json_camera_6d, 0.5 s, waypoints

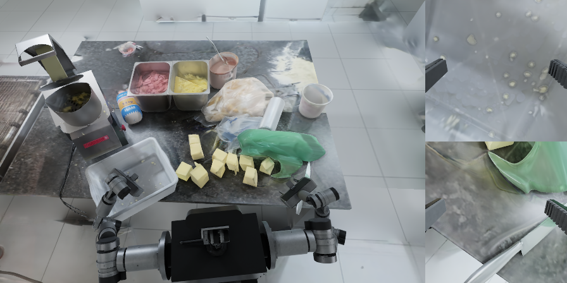R 392 236 1265, -4 -1 100, 76 -65 2, 92. L -407 230 1281, 1 25 97, 79 59 -16, 92. Camera 1313, -3 -55 -83
{"right": {"position": [0.392, 0.236, 1.265], "rotation": [-0.646, -0.763, -0.032, 0.762, -0.647, 0.023], "gripper": 0.092}, "left": {"position": [-0.407, 0.230, 1.281], "rotation": [0.615, -0.764, 0.195, 0.788, 0.593, -0.164], "gripper": 0.092}}

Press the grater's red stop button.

{"right": {"position": [0.392, 0.236, 1.265], "rotation": [-0.646, -0.763, -0.032, 0.762, -0.647, 0.023], "gripper": 0.092}, "left": {"position": [-0.410, 0.180, 1.291], "rotation": [0.514, -0.853, 0.092, 0.856, 0.517, 0.004], "gripper": 0.092}}
